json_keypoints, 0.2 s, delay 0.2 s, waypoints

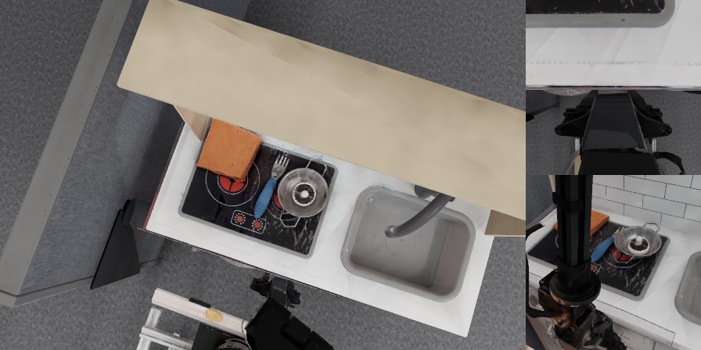R 163 -33 -60, 38 3 -92, 4 -100 -1, 41. Camera 250 34 918, 12 4 -99, 35 -94 0
{"arm": {"points": [117.2, -36.2, 51.2, 162.2, -2.8, -59.2, 164.4, -63.3, -60.0]}}

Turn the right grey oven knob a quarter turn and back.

{"arm": {"points": [116.9, -36.6, 51.6, 160.4, 4.3, -59.0, 163.4, -70.1, -60.2]}}
